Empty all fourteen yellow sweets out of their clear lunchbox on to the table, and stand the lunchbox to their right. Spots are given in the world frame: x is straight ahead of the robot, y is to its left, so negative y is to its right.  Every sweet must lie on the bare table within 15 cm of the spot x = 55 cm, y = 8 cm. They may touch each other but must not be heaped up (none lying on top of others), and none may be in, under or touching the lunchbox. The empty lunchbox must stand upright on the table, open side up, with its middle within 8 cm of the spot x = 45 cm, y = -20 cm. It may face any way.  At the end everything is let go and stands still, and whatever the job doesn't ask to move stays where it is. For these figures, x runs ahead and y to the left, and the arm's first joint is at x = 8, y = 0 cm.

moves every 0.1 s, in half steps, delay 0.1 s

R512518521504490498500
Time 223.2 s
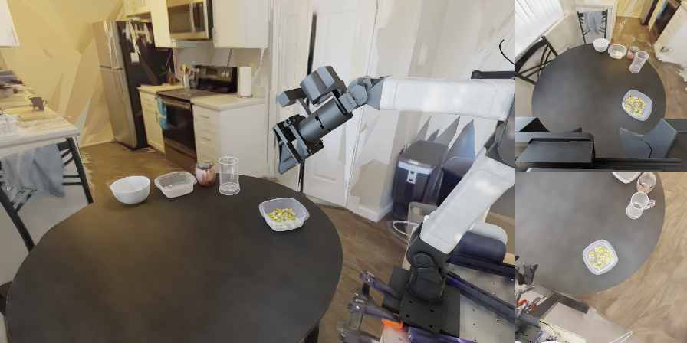C524 R520568412438565544558500581074

R526536541507480497500
R533550542508474494500
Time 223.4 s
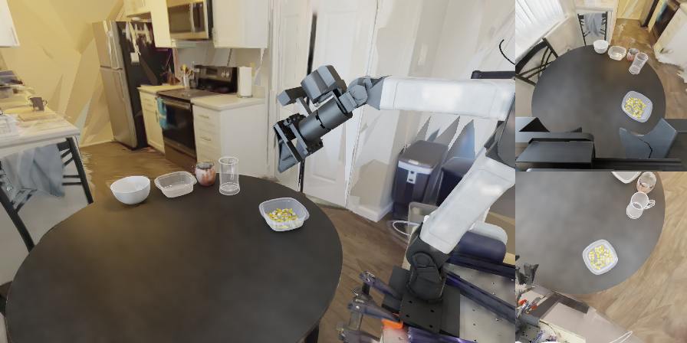C524 R520568415437563545558500582074

R538572535508466488492
R533574533508458490492
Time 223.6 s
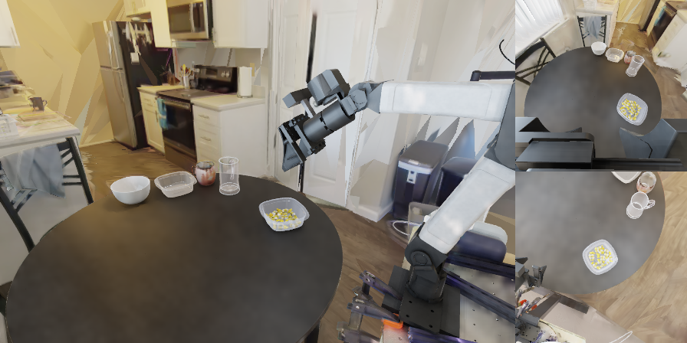C524 R523569420436562545557498582074

R534576540510456489500
R520562519507464490500
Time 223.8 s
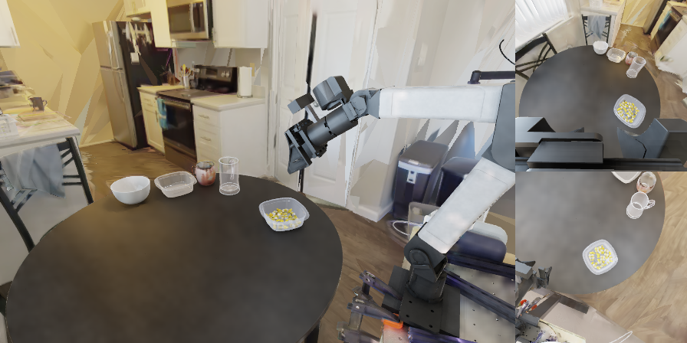C524 R527574425433561542550494587066

R517570518506462489495
R521576526507460490500
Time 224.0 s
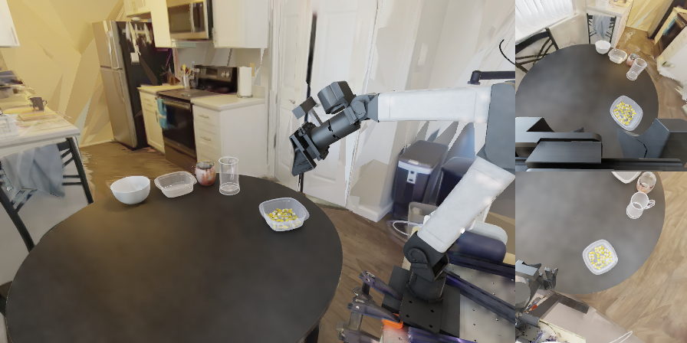C524 R529577428431561540543491590065

R530588541507458490500
R523576520502466490500
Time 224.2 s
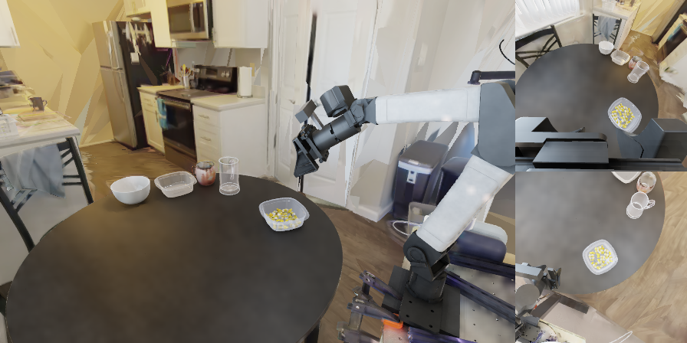C524 R531580432429560537537487592061

R517574518505464491500
R518572525508462494500
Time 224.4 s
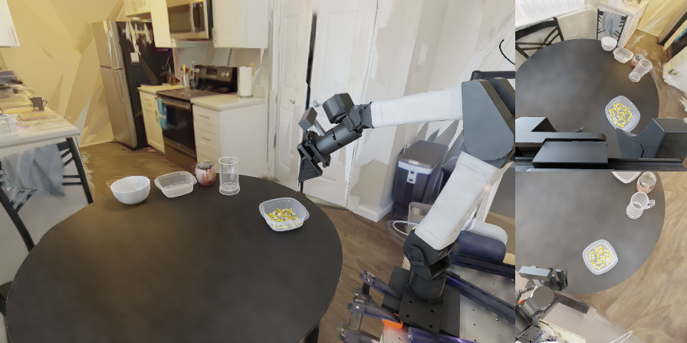C524 R533584435429562534532486594061

R529586539507460492500
R523576520503468492500
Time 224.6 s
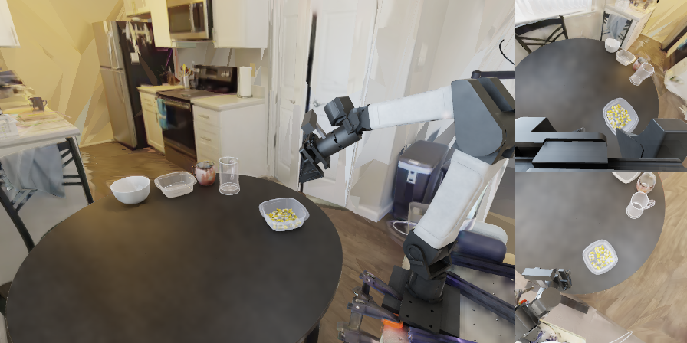C524 R535588439426561529523482596061

R516570519506466495493
R514566525510462498493
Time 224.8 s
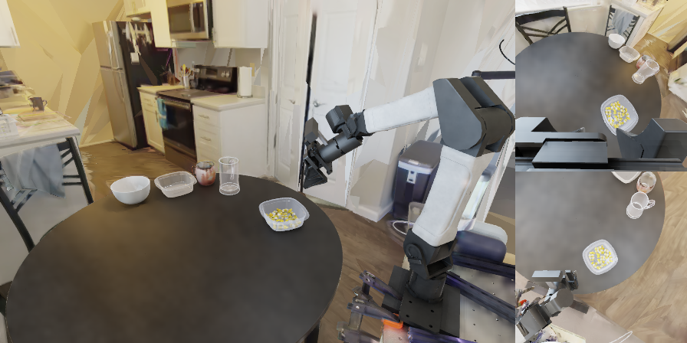C524 R537593442426563525517481597059

R522580538511460495500
R516560530510468498500
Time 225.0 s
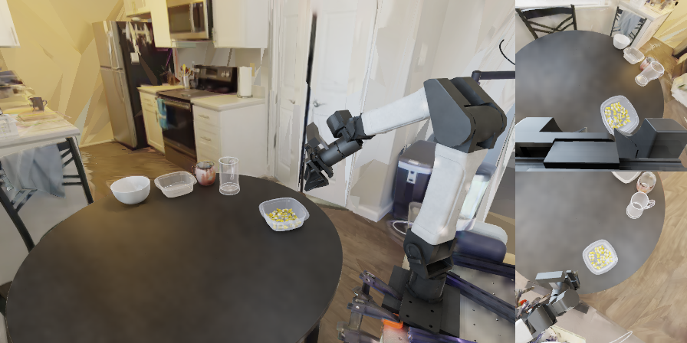C524 R539599445425563520509479597054

R511550533513468500500
R506550537516464501500
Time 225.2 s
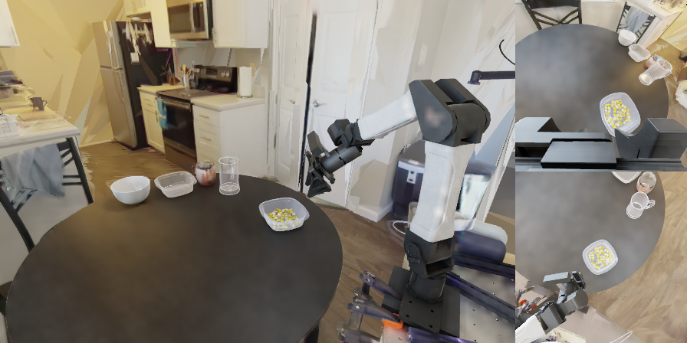C524 R541604448425564516502478597055

R512568545514462498500
R510558526510470498500
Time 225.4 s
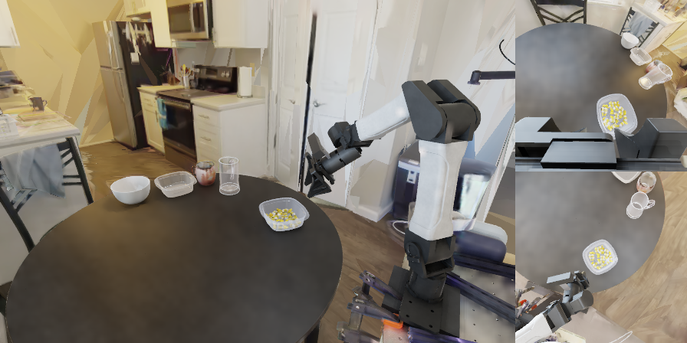C524 R541607452424563513495474596055

R505558524513470499500
R498556525513468500500
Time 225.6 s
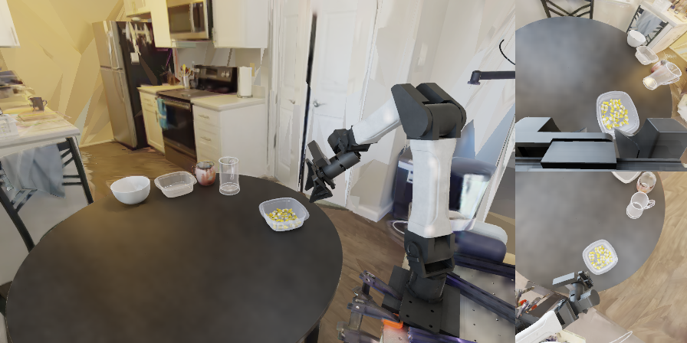C524 R543613454424564509488472595055

R500566529513468500500
R504566518511472499500
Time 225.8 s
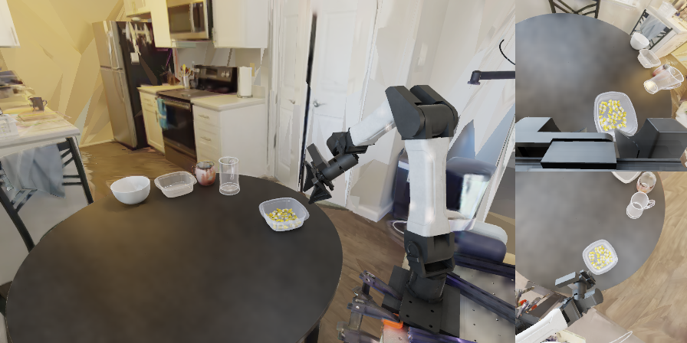C524 R542616457423564506481469593055

R498556510508476498500
R494544505507480501500
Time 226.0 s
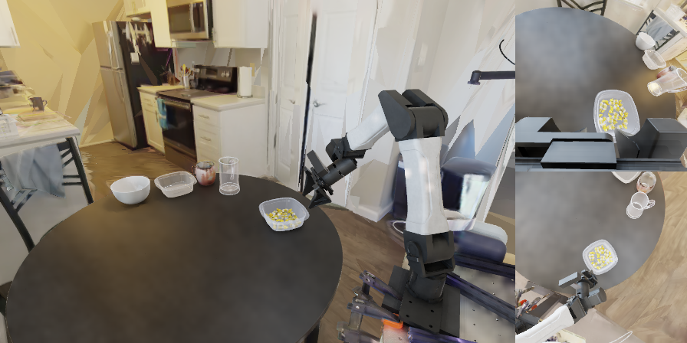C524 R543621458424565503476467591055

R491538504505482502500
R490538498503484501500
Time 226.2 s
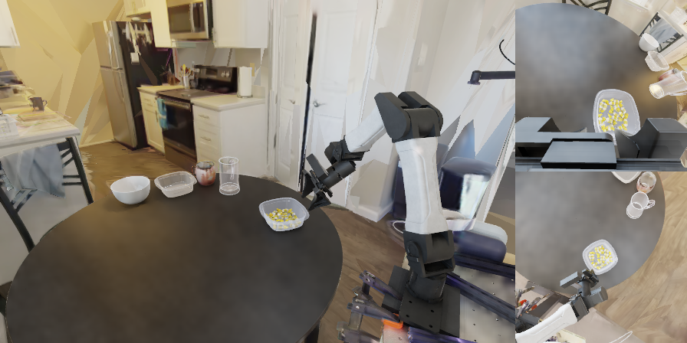C524 R542624459424565501472465589055

R492536497503486501500
R493534494500488500500
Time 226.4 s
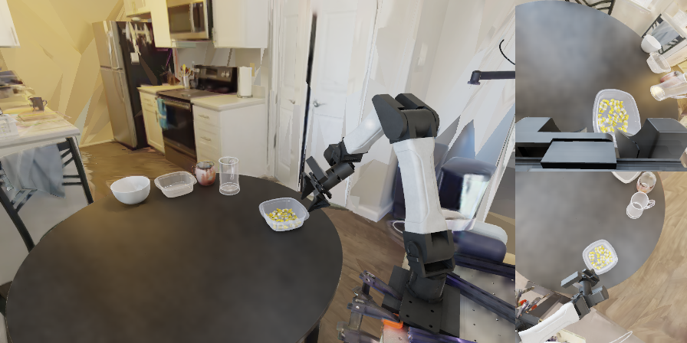C524 R542625460424565500469464588055

R493532494500488500500
R492532497500490500500
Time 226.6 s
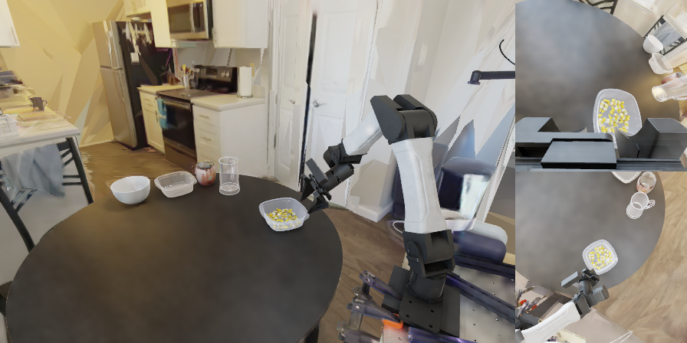C524 R542627460424565499467463587055

R493530494500490500500
R495528494498492501500
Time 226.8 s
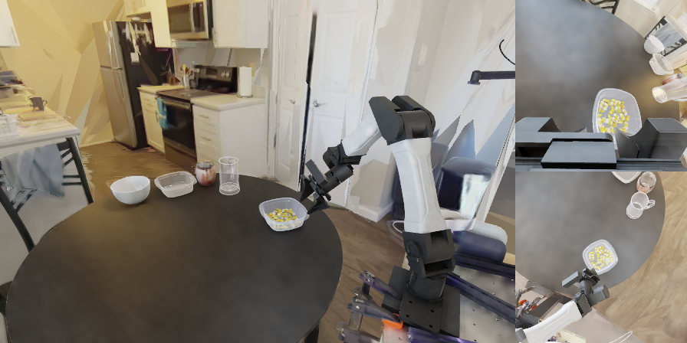C524 R542628461424565499466462586055

R496522491498494501500
R496518491
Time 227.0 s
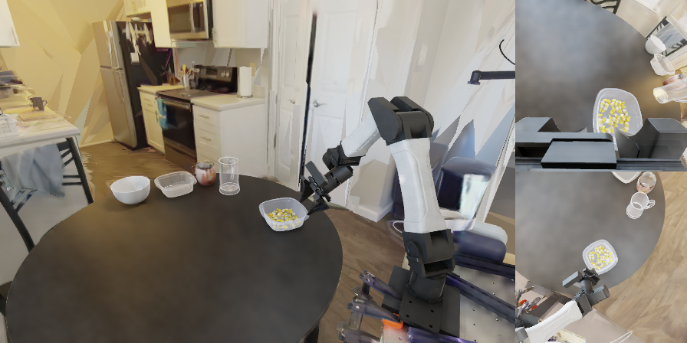C524 R542629461424565498465462586055

R496518491
R496518491
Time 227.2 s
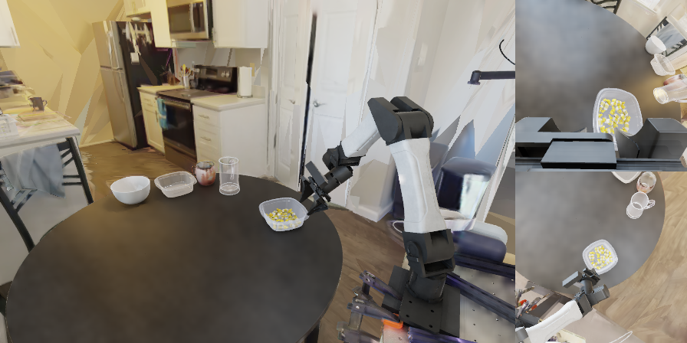C524 R542629461424565498465462586055

R496518491
R497516493
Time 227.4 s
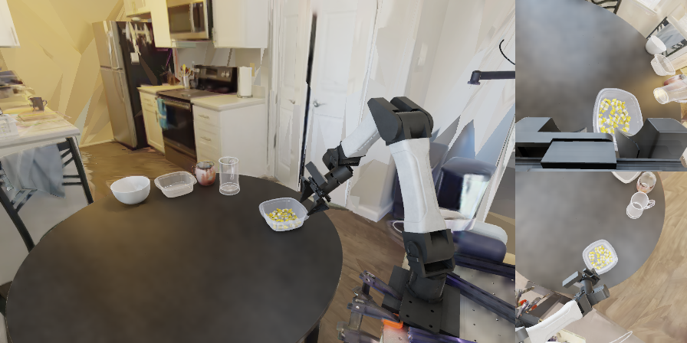C524 R542629461424565498465462585055

R497510493
R497504495
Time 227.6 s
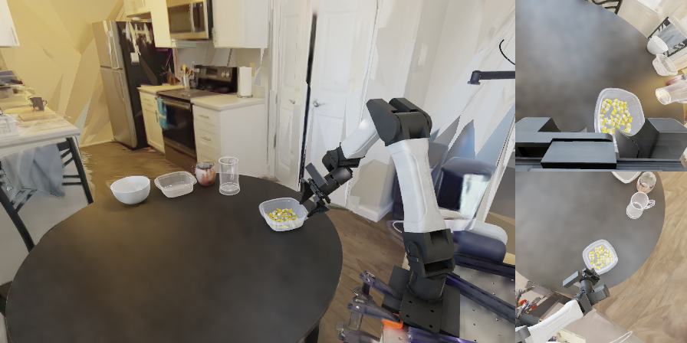C524 R541631460424565497464463585055

R497502497
R498502496
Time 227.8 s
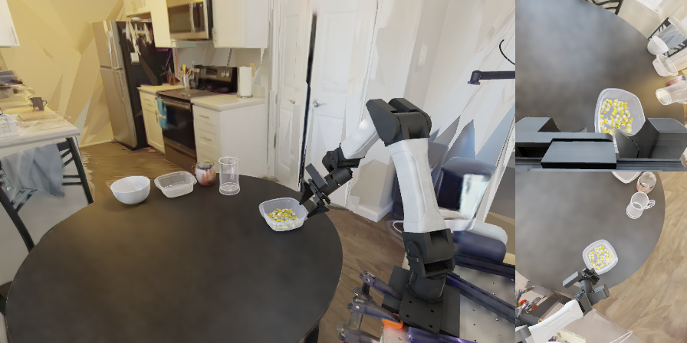C524 R541631460424565496464462585055

hold
hold
R498502496
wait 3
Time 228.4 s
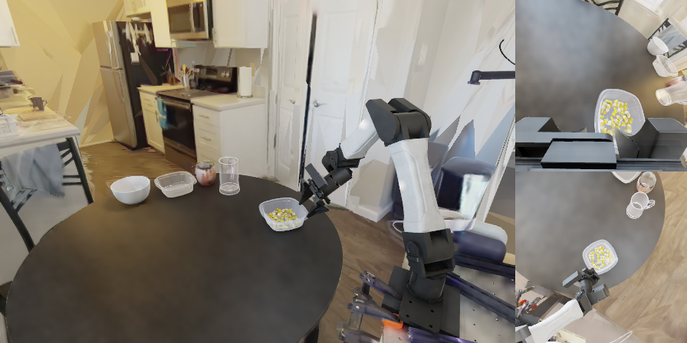C524 R541631460424565496464462585055

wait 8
R485520496
R471538494
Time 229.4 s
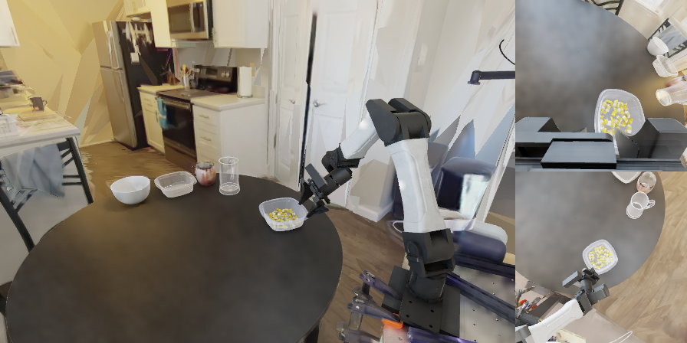C524 R541631460424565497463461585055

R463556486
R465566481489502496500
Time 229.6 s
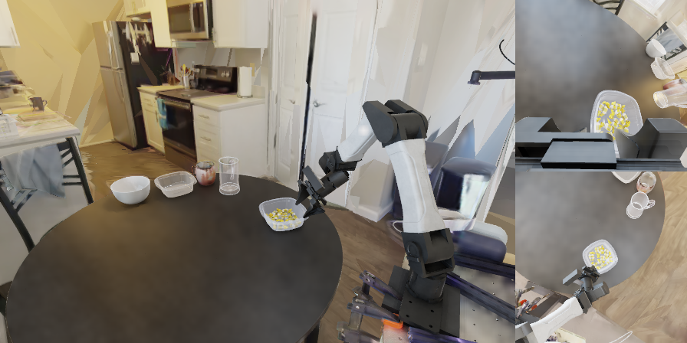C524 R537633461423564498463458583055

R473566488491504495500
R480564494493504494500
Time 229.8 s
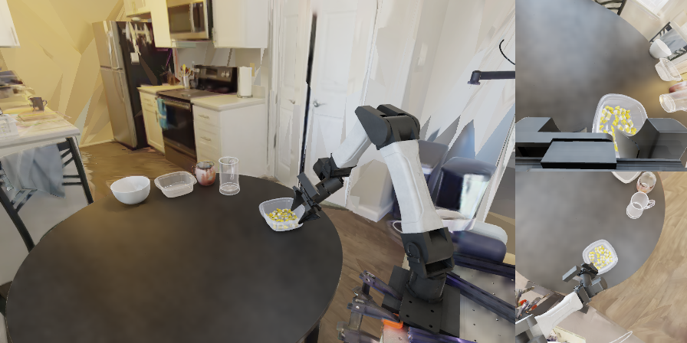C524 R533639460423564496462459583055

R488554499493504494500
R496546500493506494500
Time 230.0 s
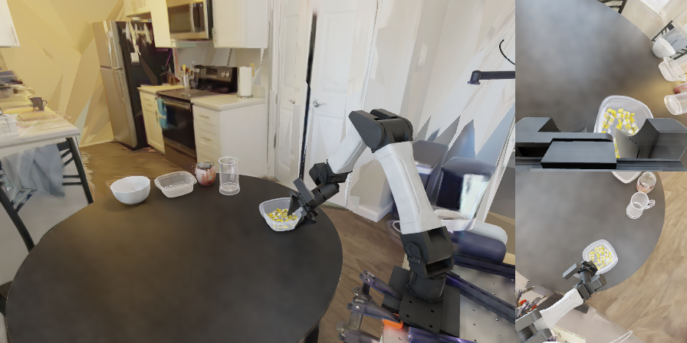C524 R531644459423564495462460584055

R499524507498506496460
R501506511501504497460
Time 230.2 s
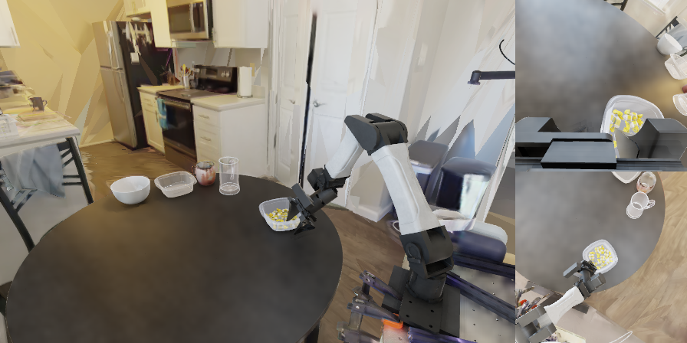C524 R530648458423564494462463585047

R502498510501504497461
R503498507500504496482
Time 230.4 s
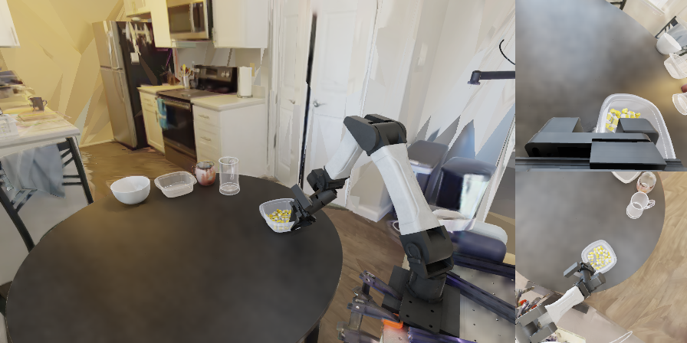C524 R530648459423564495462462584016

R503500507500502496486
R503500507500502496486
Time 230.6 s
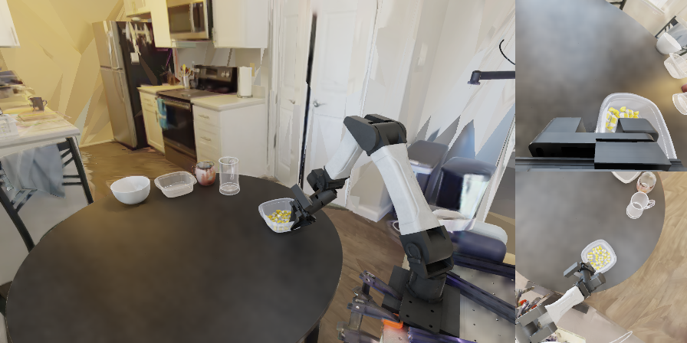C524 R530648459423564495463462585014

R503498507501502497487
R503478507
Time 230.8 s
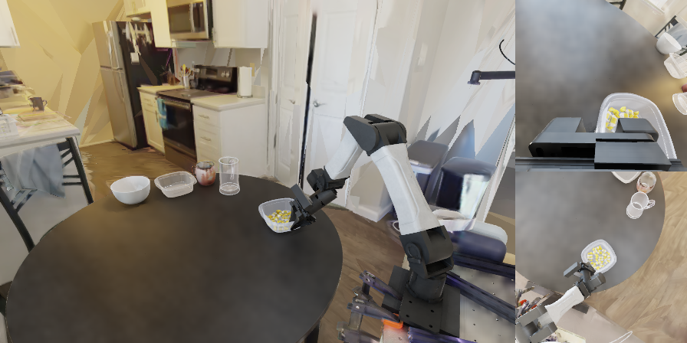C524 R530648459423564495463462585014

R503458507
R503434507
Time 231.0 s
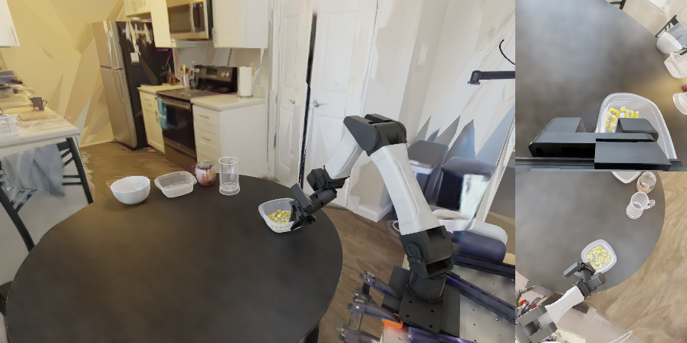C524 R530648458424564494462463585014

R501412513
R496420520510502502490
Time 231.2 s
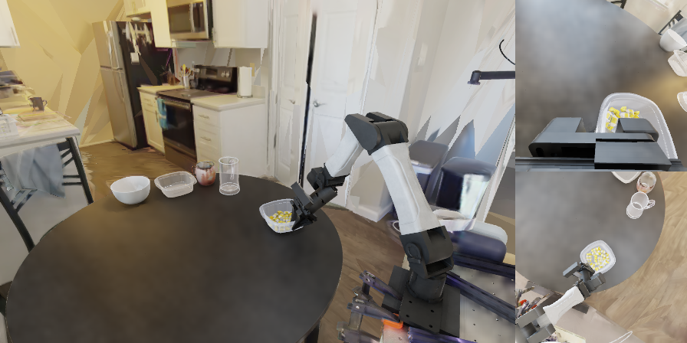C524 R531646456425566492462468587014

R487430530516500506490
R487444528514498507490
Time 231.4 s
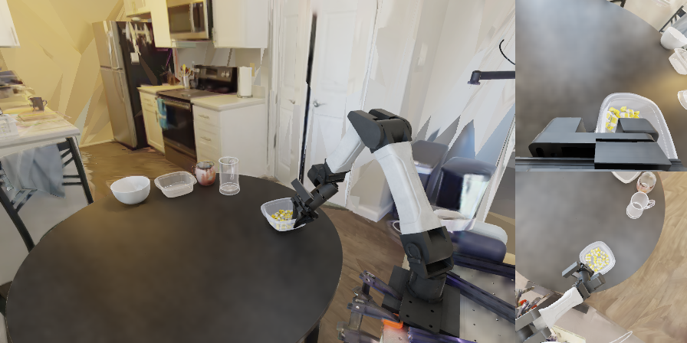C524 R532644456426567491462470588014

R489452523512498508490
R488454521512498508490
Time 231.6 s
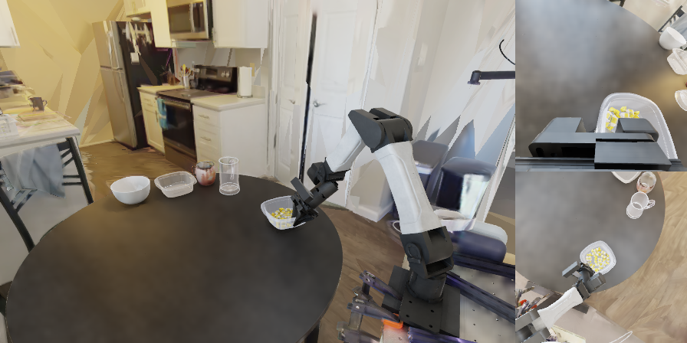C524 R532643457427568492463469587014

R486454522513498509490
R488456521512498508490
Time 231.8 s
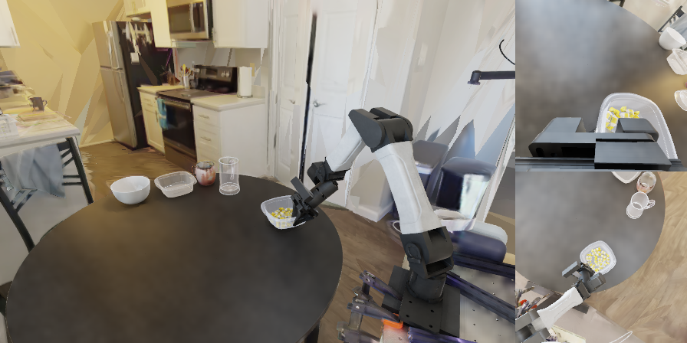C524 R532642457426567493463468587014

R490468516510498507490
R492482510505498506490
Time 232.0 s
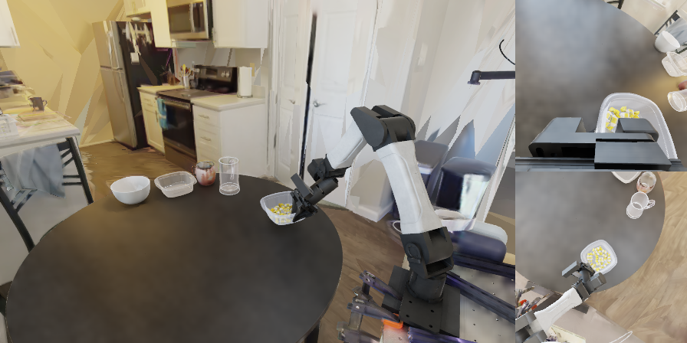C524 R531639459426567495463465586014

R496496500
R497500497
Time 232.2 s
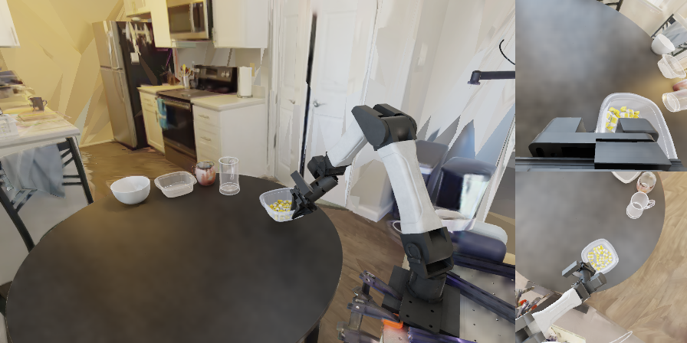C524 R531637460425566496463463585014

hold
hold
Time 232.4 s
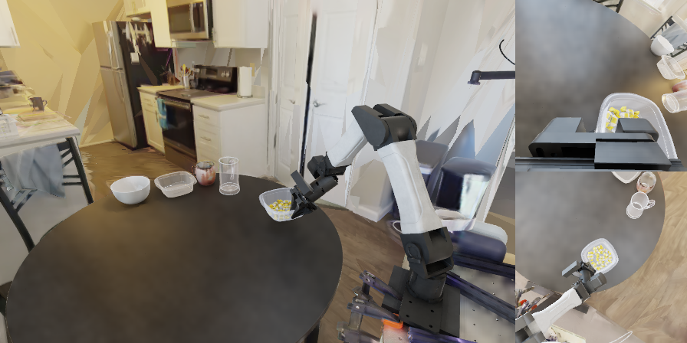C524 R530637460424565496463463585014

R502504499
R502504499
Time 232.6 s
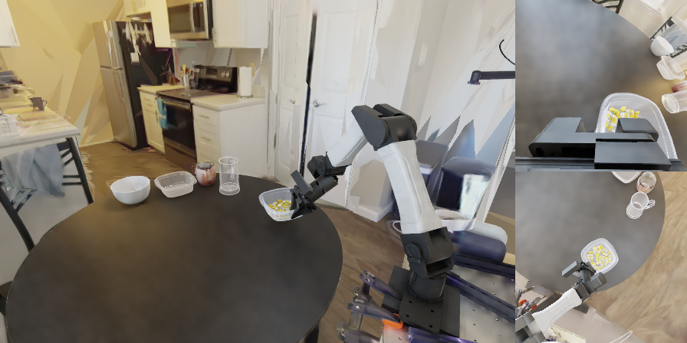C524 R530637460424565495463463585014

R502504499
R504504498
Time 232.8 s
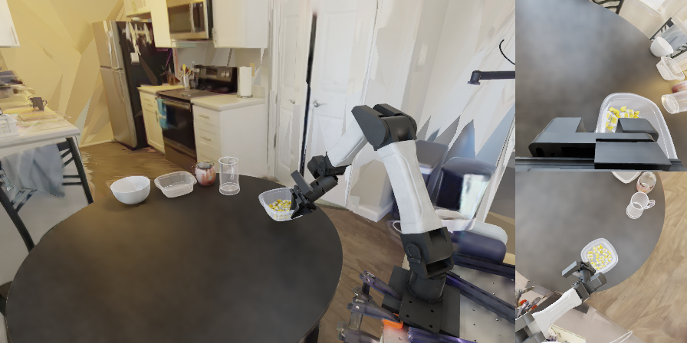C524 R530637460424565495463463585014

R504504498
R504504498
R504504498
R504504498
R504504498
R501504497
R501504497
R501504497
R486498475495508498490
R471494452490516498490
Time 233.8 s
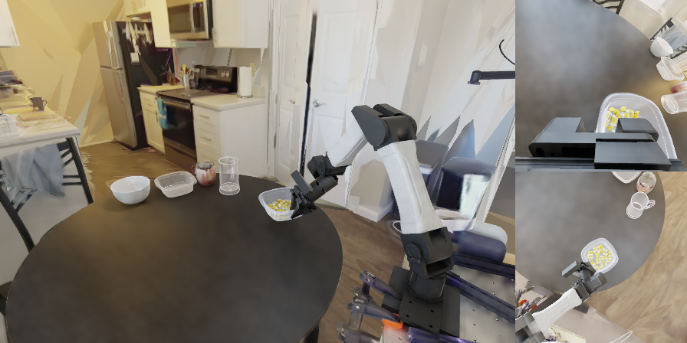C524 R530637460424564496463461585014

R461488425482522495490
R452482414477528493490
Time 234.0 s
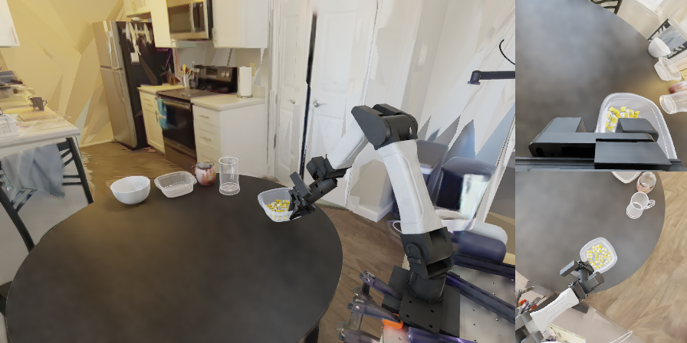C524 R529637459423564498465461585014

R462480432479528492490
R468484435475534489490
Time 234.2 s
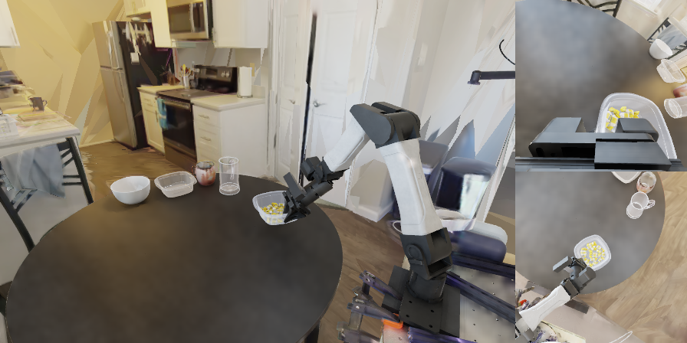C524 R522634450423564498468465588014

R470488435475536489490
R465488430475538489490
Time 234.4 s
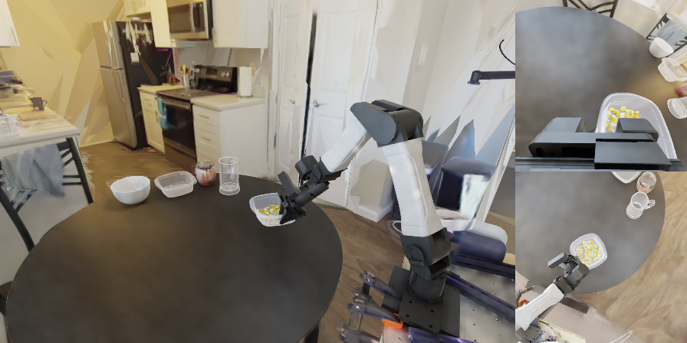C524 R518633445424565500473469591014

R477490445478532490490
R475490450478534490490
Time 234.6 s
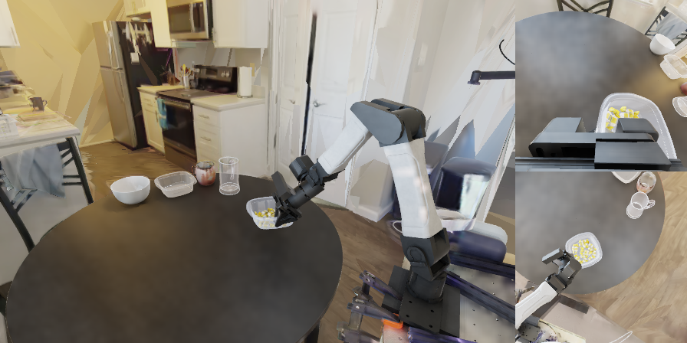C524 R514631439425566501478474594014

R471486452479538492490
R463484440477540493490
